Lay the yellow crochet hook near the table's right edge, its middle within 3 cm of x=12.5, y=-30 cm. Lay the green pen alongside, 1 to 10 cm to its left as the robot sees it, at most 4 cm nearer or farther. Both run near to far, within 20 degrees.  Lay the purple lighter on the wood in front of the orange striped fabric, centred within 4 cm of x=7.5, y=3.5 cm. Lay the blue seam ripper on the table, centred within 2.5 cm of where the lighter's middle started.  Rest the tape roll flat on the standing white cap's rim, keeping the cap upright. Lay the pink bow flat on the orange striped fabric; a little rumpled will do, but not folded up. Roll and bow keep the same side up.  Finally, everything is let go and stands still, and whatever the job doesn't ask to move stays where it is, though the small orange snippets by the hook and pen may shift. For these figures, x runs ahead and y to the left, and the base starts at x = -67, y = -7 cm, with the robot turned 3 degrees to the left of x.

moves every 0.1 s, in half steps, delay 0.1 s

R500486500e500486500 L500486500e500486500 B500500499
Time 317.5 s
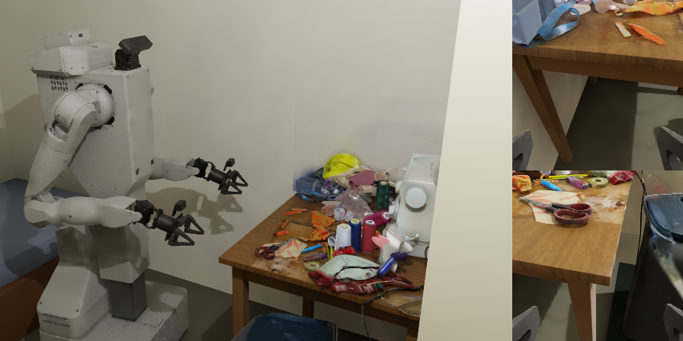C520 R450705653591533474473499404089e299698703 L487707773590535475472503404090e332699811 E500544

R501478504e499472498 L500470500e500472500
R501466502e499460498 L500458500e500460500
R501460502e499456498 L500454500e500456500
R501460504e499456498 L500454500e500456500
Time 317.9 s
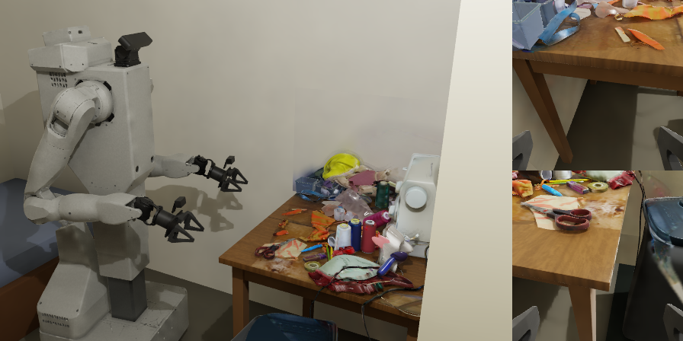C520 R450700653591533474473499404089e299694703 L487703773590535475472503404090e332695811 E500544

R501460502e499456498 L500456500e500456500
R501460502e499456498 L500456500e500456500
R501460504e499454498 L500456500e500456500
R501460504e499454498 L500456500e500454500
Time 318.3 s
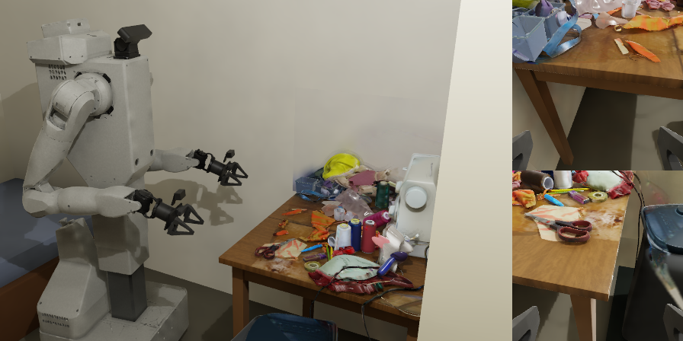C520 R450693653591533474473499404089e299687703 L487696773590535475472503404090e332688811 E500544

R501460502e499454498 L500454500e501456502
R501458502e499456498 L500454500e500456500
R501458504e499456498 L500454500e500456500
R501460504e499454498 L500456500e500456500
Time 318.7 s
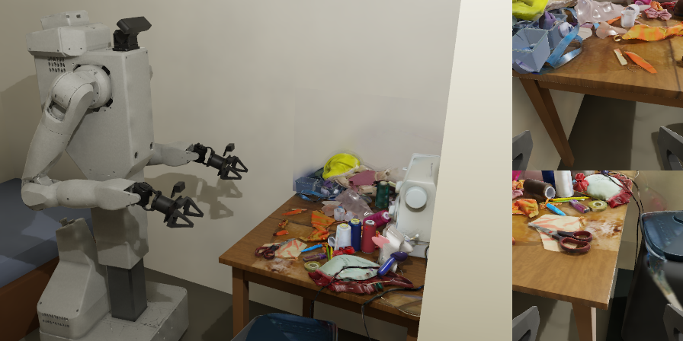C520 R450686653591533474473499404089e299680703 L487689773590535475472503404090e332681811 E500544

R501460502e499454498 L500456500e500456500
R501460502e499456498 L500454500e500456500
R501460502e499456498 L500454500e500456500
R501460502e499454498 L500456500e500456500
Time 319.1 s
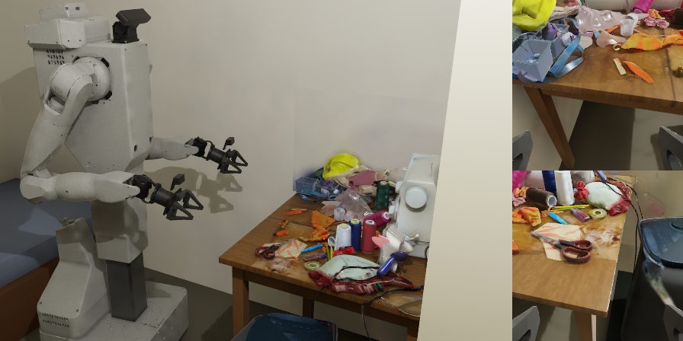C520 R450679653591533474473499404089e299673703 L487682773590535475472503404090e332674811 E500544

R501460504e499454498 L500456500e500454500
R501460504e499454498 L500456500e500456500
R501458502e499456498 L500454500e500456500
R501460502e499456498 L500454500e500456500
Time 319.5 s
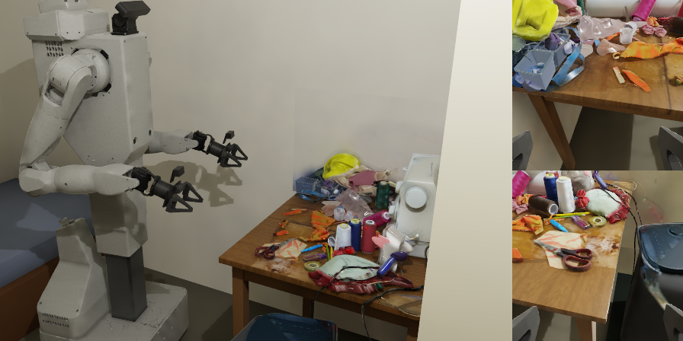C520 R450672653591533474473499404089e299666703 L487675773590535475472503404090e332667811 E500544

R501460504e499456498 L500454500e500456500
R501460502e499454498 L500456500e500456500
R501458502e499454498 L500456500e500456500
R501458504e499454498 L500456500e500456500
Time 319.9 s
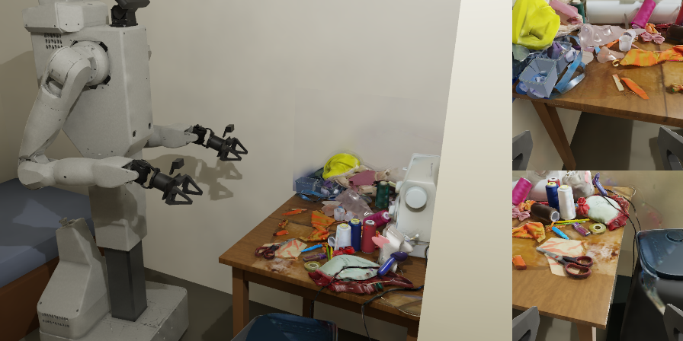C520 R450665653591533474473499404089e299659703 L487668773590535475472503404090e332660811 E500544

R501460504e499454498 L500454500e500456500
R501460502e499456498 L500454500e500456500
R501460502e499456498 L500454500e500456500
R501460502e499456498 L500456500e500456500
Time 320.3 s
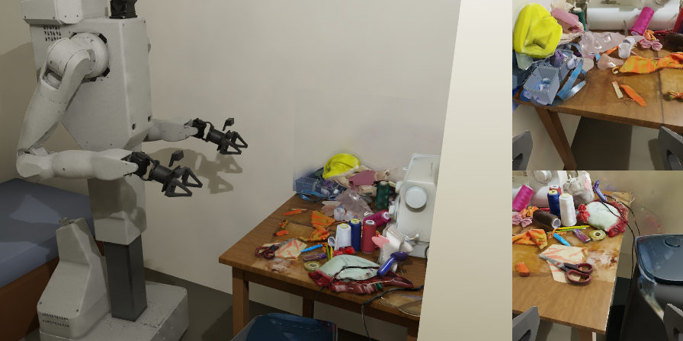C520 R450658653591533474473499404089e299652703 L487661773590535475472503404090e332653811 E500544

R501460502e499454498 L500456500e500456500
R501460504e499454498 L500456500e500454500
R501458502e499454498 L500454500e500456500
R501458502e499456498 L500454500e500456500
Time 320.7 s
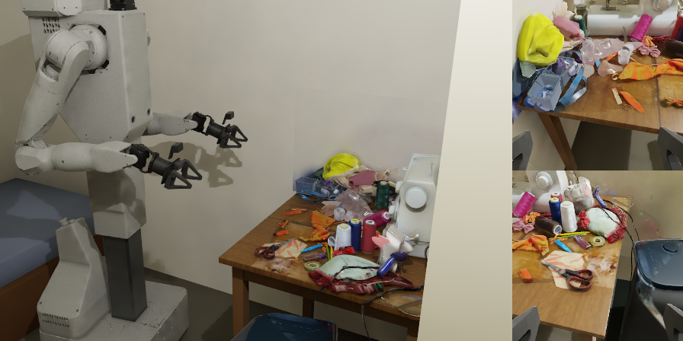C520 R450651653591533474473499404089e299645703 L487654773590535475472503404090e332646811 E500544

R501458502e499456498 L500456500e500456500
R501458504e499456498 L500456500e500456500
R501458504e499454498 L500456500e501454502
R501456502e500454500 L500456500e501454502
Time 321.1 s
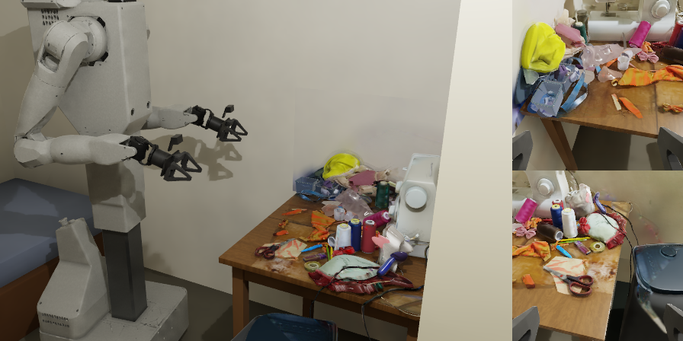C520 R450644653591533474473499404089e299638703 L487647773590535475472503404090e332639811 E500544

R500456500e500454500 L500454500e500456500
R500458500e500456500 L500454500e500456500
R501458502e499456498 L500456500e500456500
R501470502e499470498 L500470500e500470500
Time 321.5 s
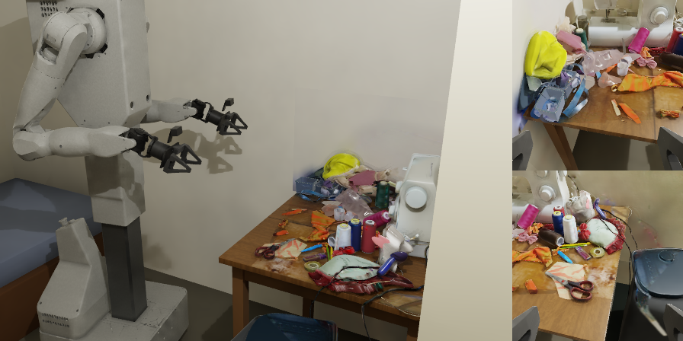C520 R450637653591533474473499404089e299632703 L487640773590535475472503404090e332633811 E500544

R501484502e499482498 L500484500e500484500
R501496502e500494500 L500494500e500494500
Re500496500 Le500496500
Re500498500 Le500498500
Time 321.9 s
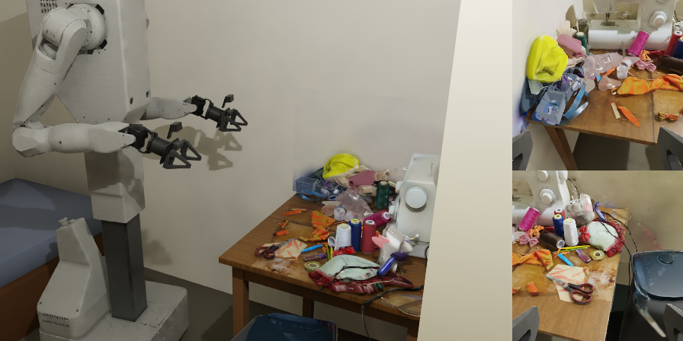C520 R450635653591533474473499404089e299630703 L487637773590535475472503404090e333630811 E500544

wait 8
B505501500
B510502500
B514503500
B518505500
B519505500
B519506500
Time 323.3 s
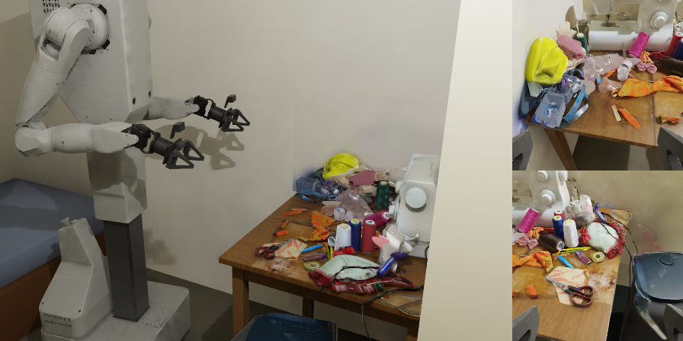C520 R454635653591533474473499404089e302630703 L491637772590535475472503404090e336630810 E500544

B519506500
B519506500
B519506500
B519506500
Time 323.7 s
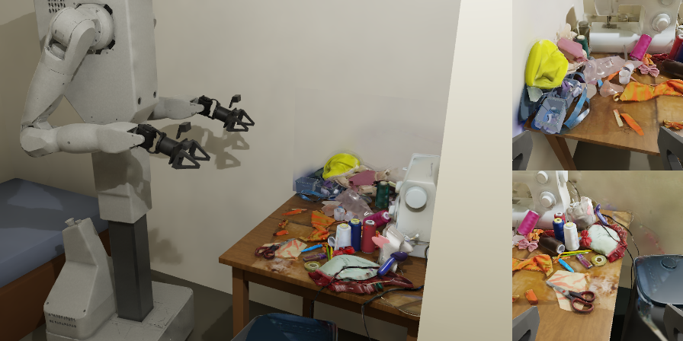C520 R459635653591533474473499404089e307630703 L496637772590535475472503404090e341630810 E500544

B520505500
B520505500
B520505500
B519506500
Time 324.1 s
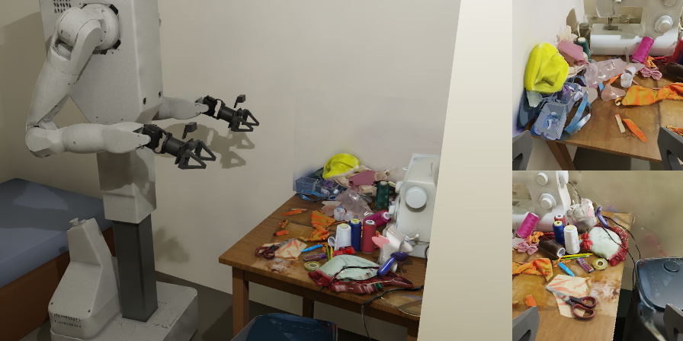C520 R464635652591533475473499404089e312630702 L501637772590535475472503404090e346630810 E500544

B519506500
B519506500
B519506500
B519506500
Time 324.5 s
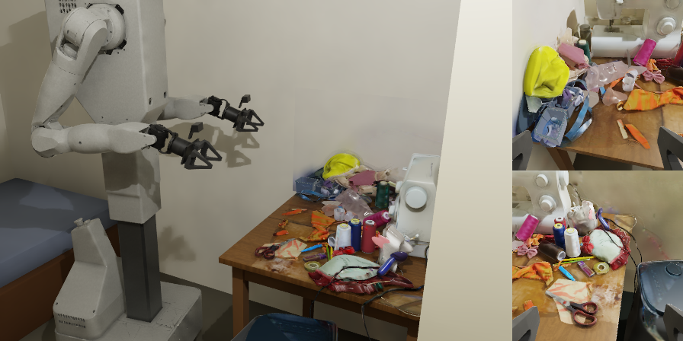C520 R469635652591533475473499404089e317630702 L506637772590535475472503404090e351630810 E500544

B519506500
B520505500
B520505500
B520505500
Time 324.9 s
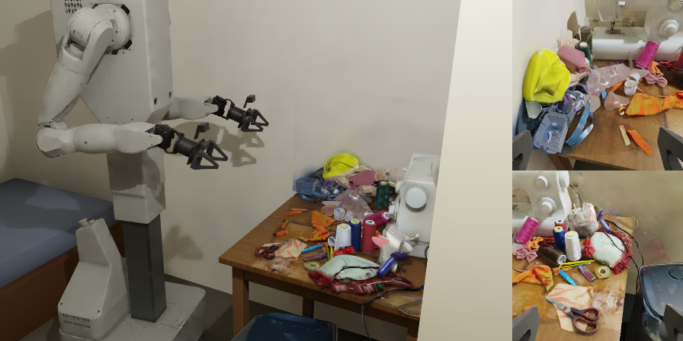C520 R474635652591533475473499404089e322630702 L511637771590535475472503404090e356630810 E500544

B519506500
B519506500
B519506500
B519506500
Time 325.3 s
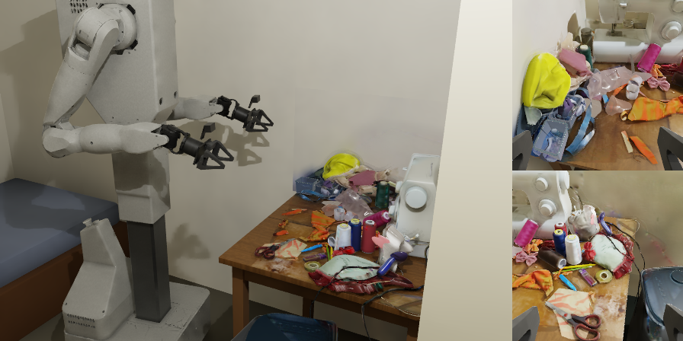C520 R479635652591533475473499404089e327630702 L516637771590535475472503404090e361630809 E500544

B519505500
B519505500
B520505500
B520506500
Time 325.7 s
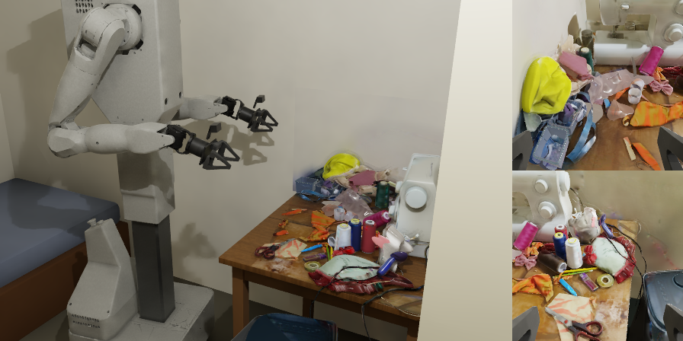C520 R484635651591533475473499404089e332630701 L521637771590535475472503404090e366630809 E500544

B520506500
B520506500
B519506500
B519506500
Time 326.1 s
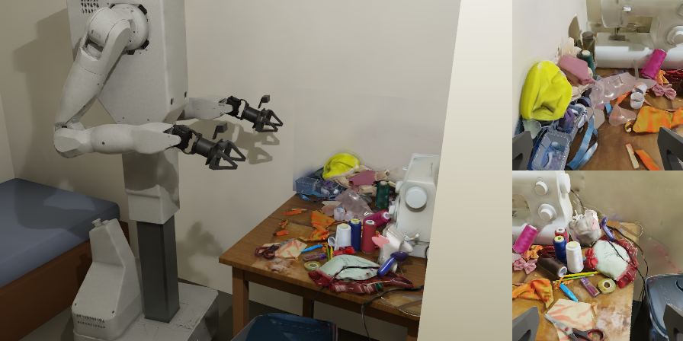C520 R489635651591533475473499404089e337630701 L526637770590535475472503404090e371630809 E500544

B519506500
B519506500
B519505500
B519505500
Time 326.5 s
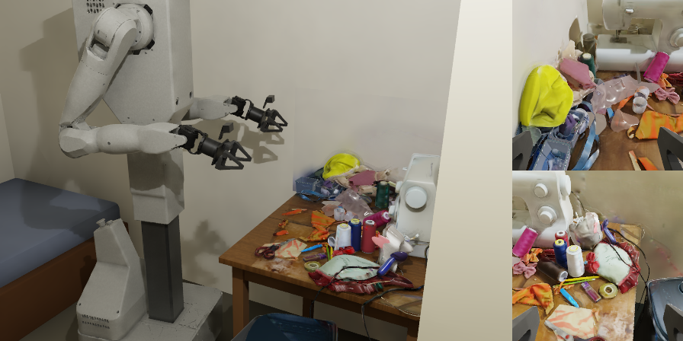C520 R494635651591533475473499404089e342630701 L531637770590535475472503404090e376630808 E500544

B519505500
B519506500
B520506500
B520506500
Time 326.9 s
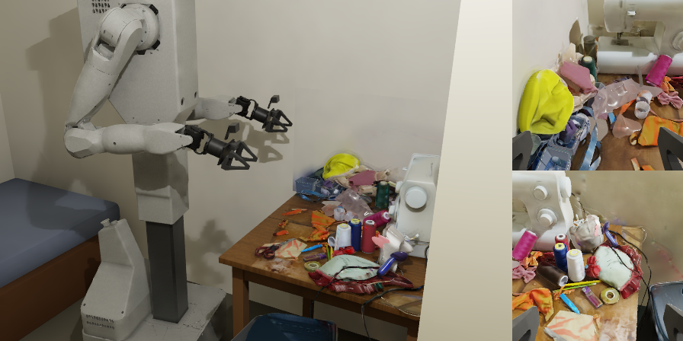C520 R499635651591533475473499404089e347630700 L536637770590535475472503404090e381630808 E500544

B520506500
B520506500
B519506500
B519505500
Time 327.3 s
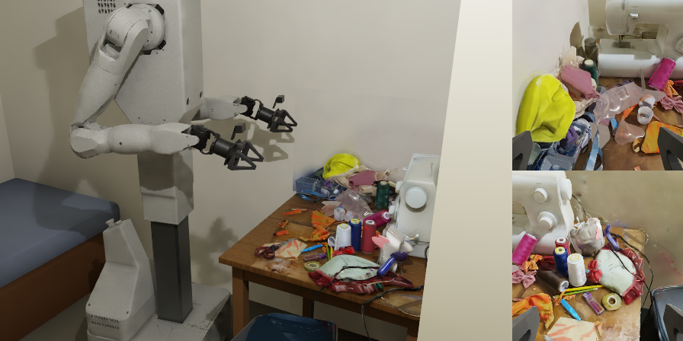C520 R504635650591533475473499404089e352630700 L541637770590535475472503404090e386630808 E500544

B519505500
B519505500
B519506500
B519506500
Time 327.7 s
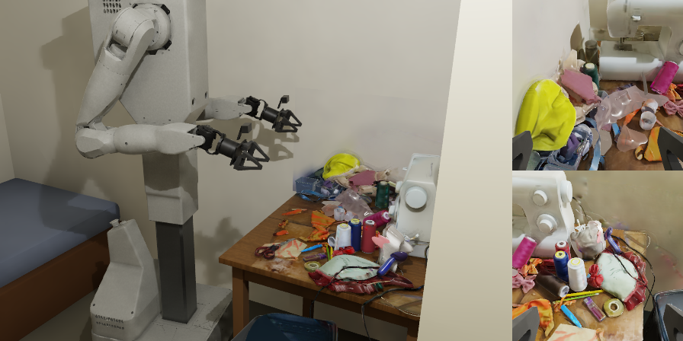C520 R509635650591533475473499404089e357630700 L546637769590535475472503404090e391630808 E500544

B519506500
B520506500
B520505500
B520505500
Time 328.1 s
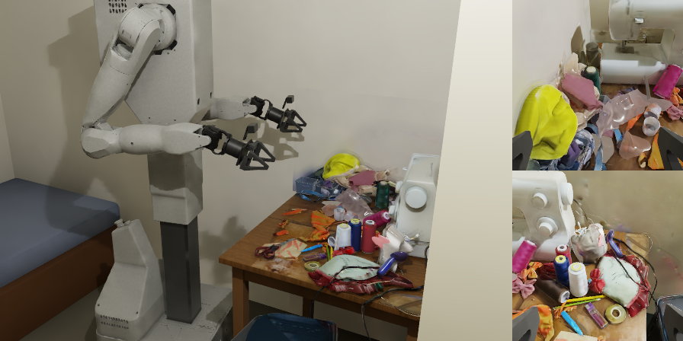C520 R514635650591533475473499404089e362630700 L551637769590535475472503404090e396630807 E500544

B519505500
B519506500
B519506500
B519506500
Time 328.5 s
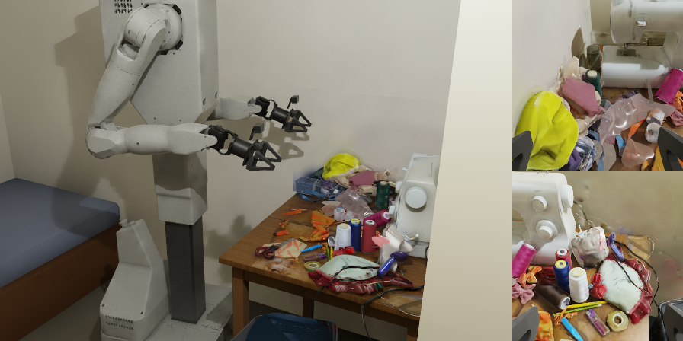C520 R519635649591533475473499404089e367630699 L556637769590535475472503404090e401630807 E500544

B519506500
B519506500
B519506500
B520506500
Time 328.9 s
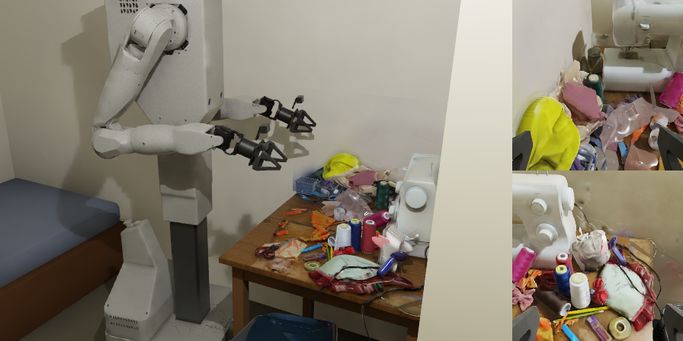C520 R524635649591533475473499404089e372630699 L561637769590535475472503404090e406630807 E500544

B520505500
B520505500
B520505500
B519506500
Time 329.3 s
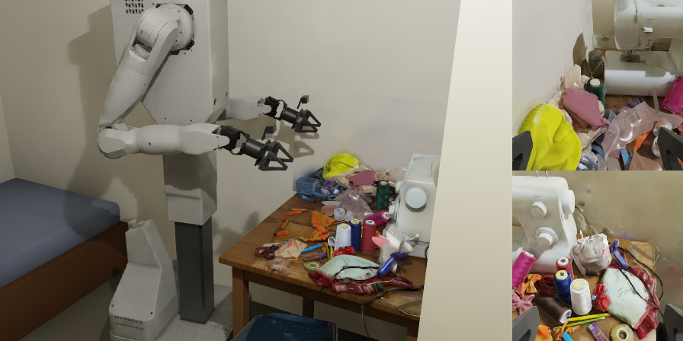C520 R529635649591533475473499404089e377630699 L566637768590535475472503404090e411630807 E500544

B519506500
B519506500
B519506500
B519506500
